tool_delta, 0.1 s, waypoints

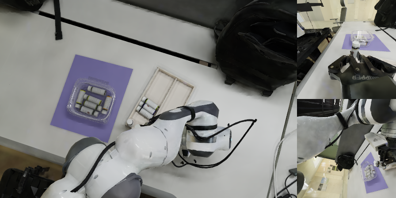R -35 1238 117, -90 42 14, 18 7 98, 22. Camera 1334, -1 98 19, 100 1 0

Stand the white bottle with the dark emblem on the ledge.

R482511518499515492478
